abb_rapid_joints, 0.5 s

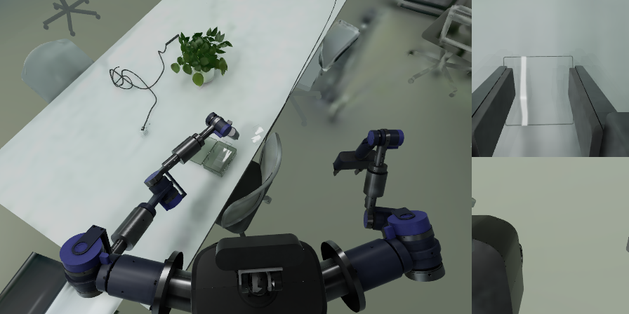R joints 119 -69 -68 -106 13 139 -3, 421 -470 117, 2 -1 -100, -1 -100 1, 90. L joints 25 97 -41 -33 -37 65 -13, 718 53 36, 32 -22 -92, -55 -83 1, 31. Camera -91 33 1286, 47 0 -88, -5 -100 -2
T_ROB_R: MoveAbsJ [118.5,-68.8,-68.2,-105.5,12.8,138.6,-3.3], vmax, fine, tool0;
T_ROB_R: g_MoveTo 89.5;
T_ROB_L: MoveAbsJ [25.4,96.6,-41.0,-33.1,-37.1,65.4,-13.2], vmax, fine, tool0;
T_ROB_L: g_MoveTo 31.2;

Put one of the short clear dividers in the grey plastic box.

T_ROB_R: MoveAbsJ [118.3,-68.7,-68.0,-105.5,12.9,138.5,-3.4], vmax, fine, tool0;
T_ROB_L: MoveAbsJ [26.1,94.7,-38.0,-36.2,-38.8,65.3,-14.9], vmax, fine, tool0;
T_ROB_L: g_MoveTo 75.2;
